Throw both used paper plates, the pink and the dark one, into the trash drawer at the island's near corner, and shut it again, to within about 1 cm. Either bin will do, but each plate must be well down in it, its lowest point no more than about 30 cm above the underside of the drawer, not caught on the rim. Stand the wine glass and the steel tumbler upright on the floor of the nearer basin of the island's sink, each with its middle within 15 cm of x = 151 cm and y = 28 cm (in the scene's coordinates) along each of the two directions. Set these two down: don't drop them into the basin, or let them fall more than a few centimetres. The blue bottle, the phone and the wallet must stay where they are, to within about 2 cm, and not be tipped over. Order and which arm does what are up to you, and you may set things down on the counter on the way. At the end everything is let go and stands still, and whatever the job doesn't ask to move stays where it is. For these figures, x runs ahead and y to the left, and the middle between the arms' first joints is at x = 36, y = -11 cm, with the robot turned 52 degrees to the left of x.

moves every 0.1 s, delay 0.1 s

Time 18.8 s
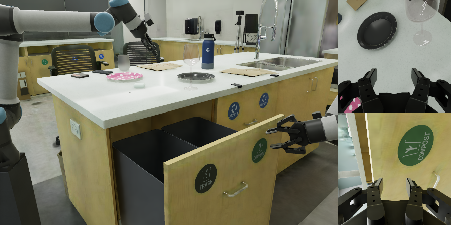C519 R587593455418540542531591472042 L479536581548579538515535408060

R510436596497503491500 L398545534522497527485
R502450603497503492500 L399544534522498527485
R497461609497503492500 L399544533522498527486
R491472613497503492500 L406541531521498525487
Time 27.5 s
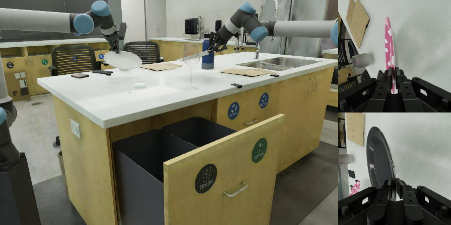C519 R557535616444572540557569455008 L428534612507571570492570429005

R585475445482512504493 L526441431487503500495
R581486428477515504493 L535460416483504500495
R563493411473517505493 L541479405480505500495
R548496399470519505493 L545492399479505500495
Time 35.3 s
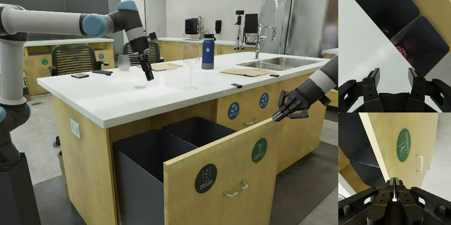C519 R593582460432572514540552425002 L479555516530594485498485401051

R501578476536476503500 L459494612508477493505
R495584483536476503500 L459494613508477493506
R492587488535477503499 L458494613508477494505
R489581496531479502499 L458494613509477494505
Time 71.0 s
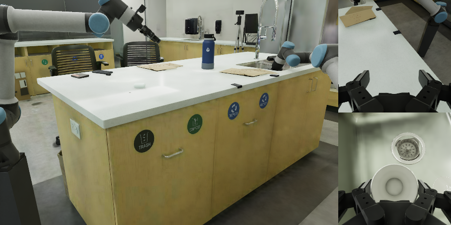C519 R688606731479590539588500548077 L487522569575564518523500403085

hold
R500501500499500500514
R500501500499500500508
R500500500499500500508
R500501500500500500508
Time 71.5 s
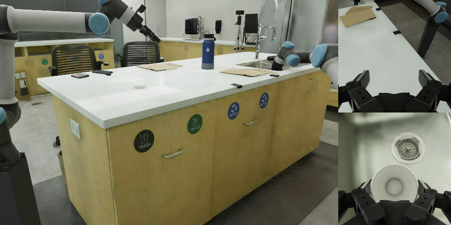C519 R688605731479590539588500548077 L487522569575564518523500403085

R500501501500500500508
R500502501
R502490498
R503478496
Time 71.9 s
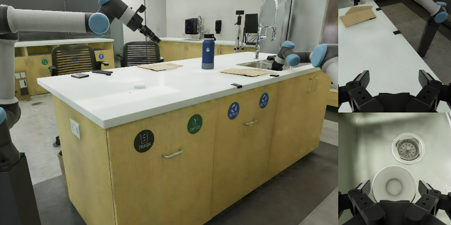C519 R688605731479590539588500548085 L487522569575564518523500403085

R505463492
R507448489
R510435484
R513427480
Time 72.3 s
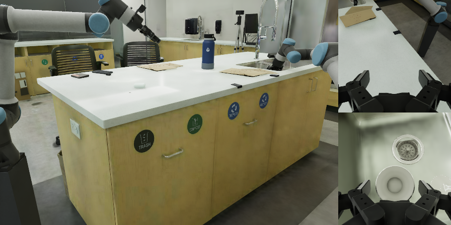C519 R688599729479590538588501548085 L487522569575564518523500403085

R517414473
R520405466
R521403463
R522405461
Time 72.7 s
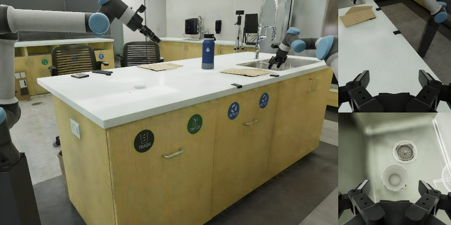C519 R691580724479590538588500548085 L487522569575564518523500403085

R519419466
R516434472
R512455481
R509470488
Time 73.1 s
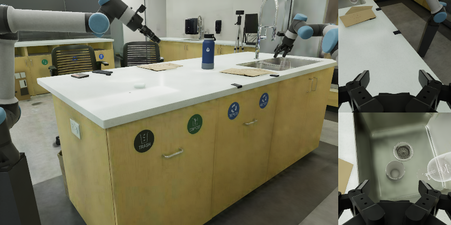C519 R695560716479590538588500548085 L487522569575564518523500403085

R506482493
R504489496
R504492498
R503494499
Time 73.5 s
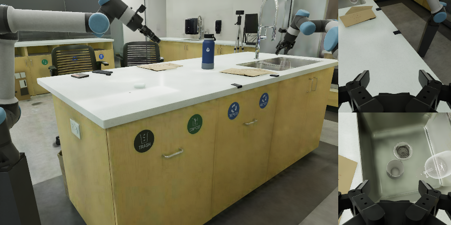C519 R696556714479590538588500548085 L487522569575564518523500403085

R503495499
R502497500
R501498500
hold
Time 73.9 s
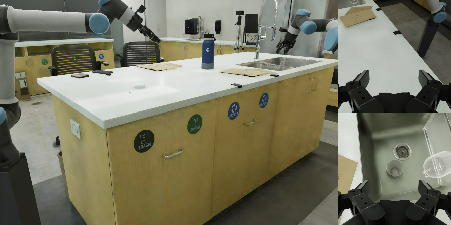C519 R697554713479590538588500548085 L487522569575564518523500403085

hold
hold
hold
hold
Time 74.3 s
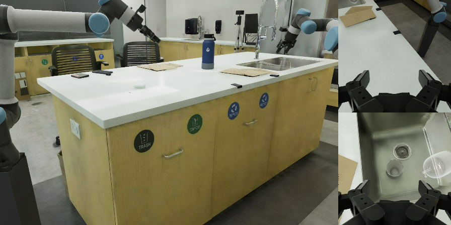C519 R697554713479590539588500548085 L487522569575564518523500403085

hold
hold
hold
hold
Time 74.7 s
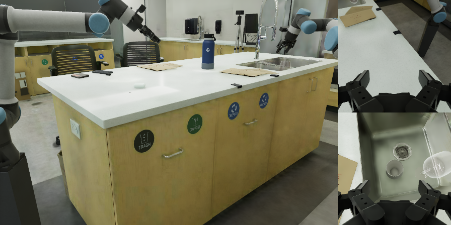C519 R697554714479590539588500548085 L487522569575564518523500403085

hold
hold
hold
hold
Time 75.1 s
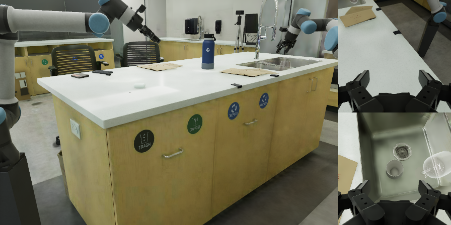C519 R697554714479590539588500548085 L487522569575564518523500403085

done
